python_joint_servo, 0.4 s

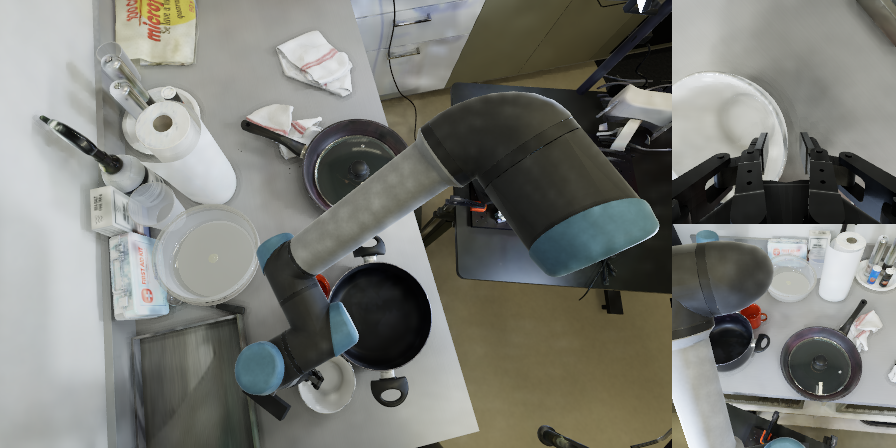R joints -165 -48 84 -120 -81 -31, 611 339 75, -13 14 -98, 69 -69 -19, 30. Camera 523 262 919, -7 -27 -96, -97 24 1
arm.servo_j([-2.888, -0.839, 1.469, -2.103, -1.406, -0.539])
arm.gripper.move(0.030)

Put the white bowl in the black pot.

arm.servo_j([-2.888, -0.839, 1.470, -2.104, -1.406, -0.539])
arm.gripper.move(0.000)
